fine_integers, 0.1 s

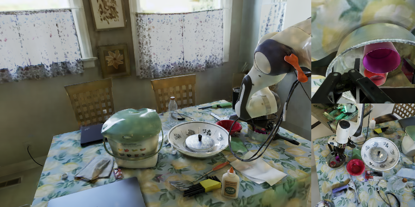R 384 -528 40, -6 -36 -93, 99 -15 0, 68. Camera 160 554 629, 64 -68 -37, -75 -66 -7
38447,-52762,4033,21782,18757,-4129,6784

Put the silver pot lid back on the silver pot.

39874,-50751,9484,21820,18814,-4126,5136
